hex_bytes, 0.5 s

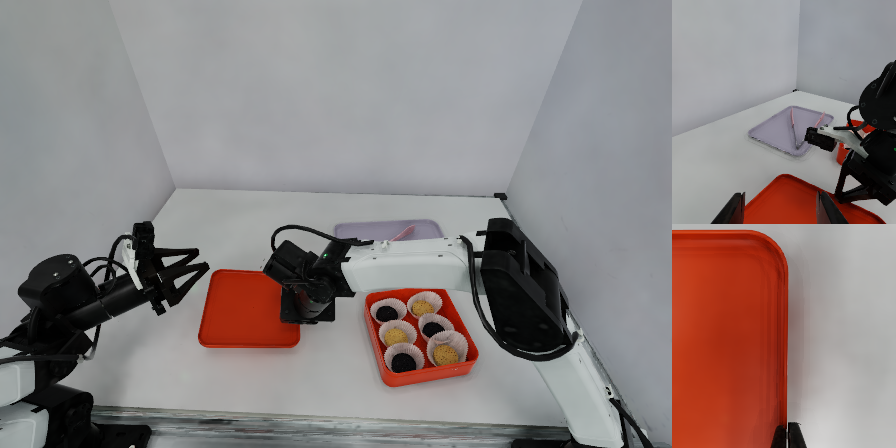R -69 592 412, -26 90 36, 97 23 12, 1. L -242 432 408, 79 1 62, 62 -1 -79, 42. Camera 655, 1 64 76, 100 -1 0

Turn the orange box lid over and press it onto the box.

8748D67659C7A26AB6FFF8008008008008008008F3
